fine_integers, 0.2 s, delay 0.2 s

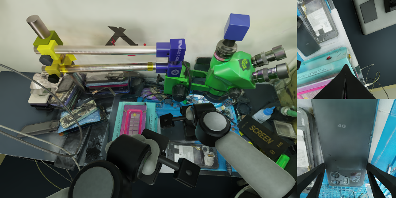R 510 -23 12, -1 -1 -100, 99 13 -1, 75. L 370 100 136, -3 -9 -100, -93 36 -1, 0. Camera 308 79 575, 50 9 -86, 8 -100 -6
51045,-2347,1237,20686,23605,-228,7479,36983,10038,13567,17280,-25299,898,0

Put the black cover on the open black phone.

48447,-3124,3753,21206,23013,-102,7006,36984,10040,13571,17280,-25300,897,0
